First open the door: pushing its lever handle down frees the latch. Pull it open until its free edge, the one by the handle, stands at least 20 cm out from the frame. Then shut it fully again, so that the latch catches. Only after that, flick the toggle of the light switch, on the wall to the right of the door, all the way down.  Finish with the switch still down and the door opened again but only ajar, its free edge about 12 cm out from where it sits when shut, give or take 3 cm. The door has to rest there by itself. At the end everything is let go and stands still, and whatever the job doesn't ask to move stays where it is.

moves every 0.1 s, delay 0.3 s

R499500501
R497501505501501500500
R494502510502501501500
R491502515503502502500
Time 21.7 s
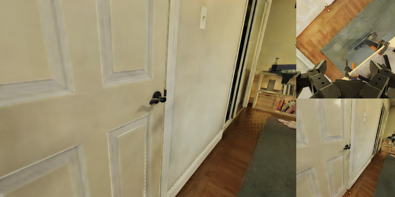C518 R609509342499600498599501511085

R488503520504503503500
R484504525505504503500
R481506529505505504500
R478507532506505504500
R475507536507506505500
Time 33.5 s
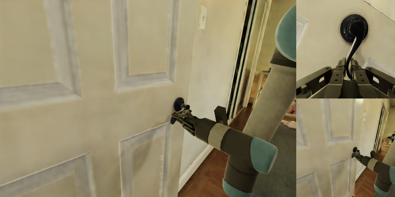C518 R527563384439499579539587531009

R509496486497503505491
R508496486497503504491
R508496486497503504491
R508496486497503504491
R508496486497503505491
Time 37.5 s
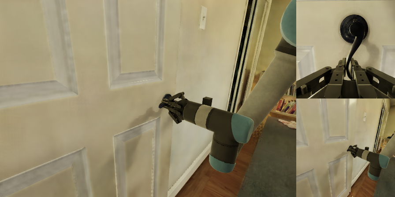C518 R517554397432500573500600500009

R494499508
R494499508500498500491
R494499507
R495499507
R495499507500499501491
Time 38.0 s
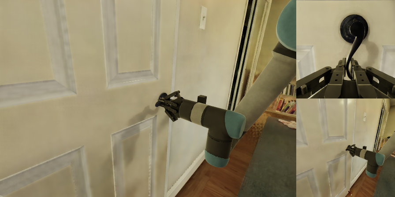C518 R513554401430500571500600500009

R495500506
R496500505
R497500505501499500491
R497500504
R497500504
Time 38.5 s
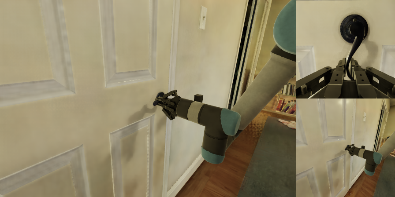C518 R511553404428500570499600500009

R497500504
R498500503
R498500503500499500491
R498500503
R498500503
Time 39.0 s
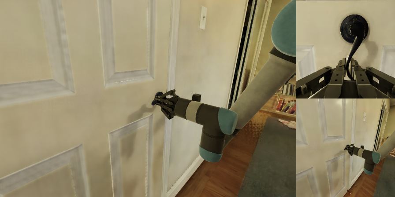C518 R509553405427500569500600500009

R498500503
R499500503
R498500503
R498500503
R498500503500499500491
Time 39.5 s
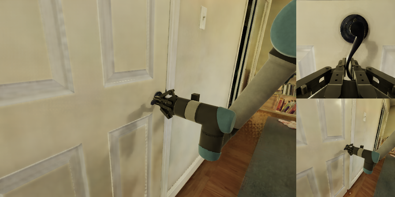C518 R508553406427500568500600500009

R499500503
R499500502
R499500503
R499500502
hold
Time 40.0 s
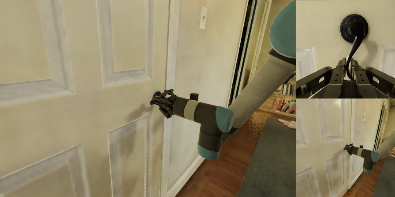C518 R508554407426500567500600500009

hold
hold
R500500501500500500534
R500500501500500500534
R500500501500500500534
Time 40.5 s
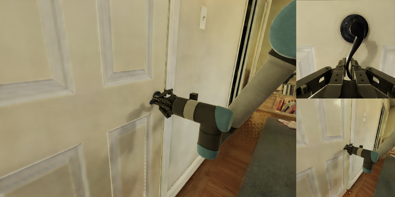C518 R507553407426500567500600500009

R500500500500500500523
R500500500500500500510
hold
hold
hold
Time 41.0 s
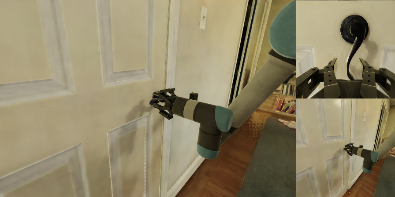C518 R507553408426500567500600500043

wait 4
R504500496
R509499491
R512498488
R511495489
R513489488
R516482486
R519469483498501498500
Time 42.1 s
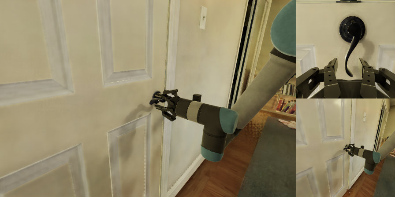C518 R510554405426501567500600499042

R519461482495503495500
R516447485492506492500
R511439490492508492500
R510433496491509492500
R512434499491509493500
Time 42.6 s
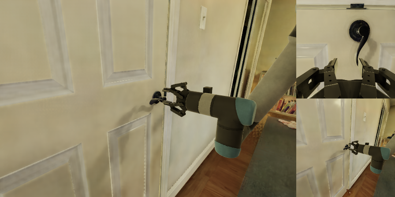C518 R518545398428507569505600495042

R518438509491508493500
R522442517492508493500
R528450529492507494500
R531455535492507495500
R534461540492507496500
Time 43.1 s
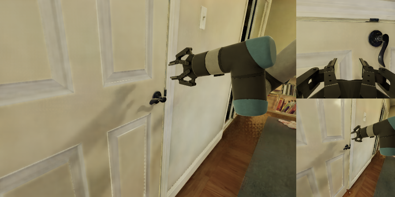C518 R525518399440527575517596478042

R533462540493507496500
R533462541494506496500
R533461542495505497500
R533462542496504498500
R533462541497503498500
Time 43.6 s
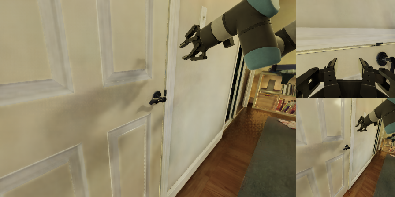C518 R539501416452542577522591464042

R533462541498502499500
R533461541498502499500
R533462541
R532462540
R533462540
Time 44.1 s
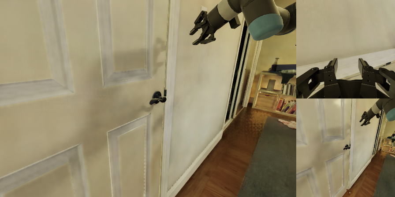C518 R554486436459550576523587456042

R532462541
R533464542
R532465542
R532466541
R532466541
